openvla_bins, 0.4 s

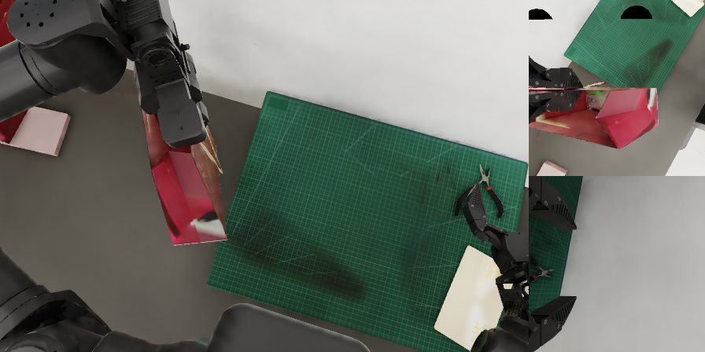R 455 8 910, 2 -87 50, 100 3 2, 108. L -116 -79 770, 9 31 95, -96 27 0, 2. Camera 1016, 0 -22 -98

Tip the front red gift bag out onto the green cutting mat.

128 128 128 128 128 128 255 144 132 125 116 128 112 0
